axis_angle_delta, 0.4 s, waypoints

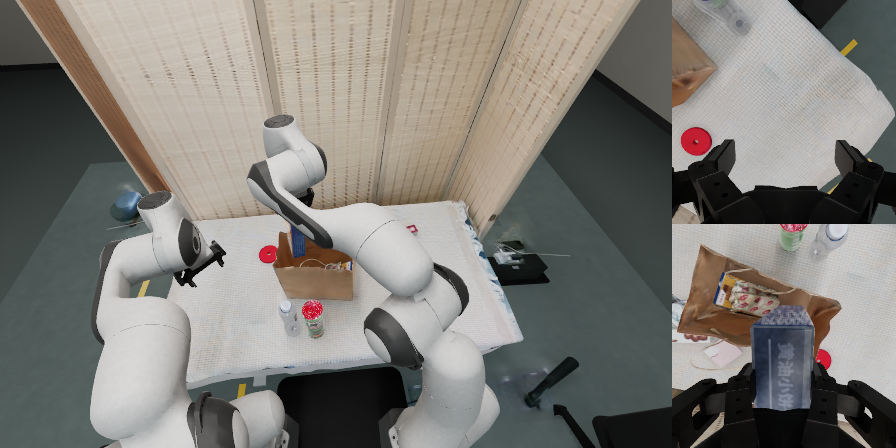R 546 120 461, 2 2 -100, -29 96 1, 38. L 391 382 373, 0 0 -100, -71 70 0, 85. Camera -55 0 1165, 62 -1 -79, -3 -100 -1

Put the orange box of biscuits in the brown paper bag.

right position: 0.1 0.2 -15.4; rotation: 0.14 -0.99 -0.06 0.4; gripper: 0.0
left position: 0.0 0.0 0.0; gripper: 8.5
